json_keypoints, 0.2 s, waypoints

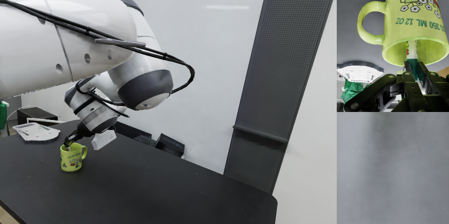R 526 368 112, -14 69 -71, -98 -20 0, 16. Camera -29 -363 549, 86 43 -28, 47 -87 13
{"arm": {"points": [543.1, 285.2, 197.6, 544.2, 371.6, 112.3, 508.7, 364.5, 112.3]}}

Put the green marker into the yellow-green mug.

{"arm": {"points": [542.1, 283.8, 199.9, 535.0, 368.3, 114.4, 515.4, 364.4, 114.5]}}
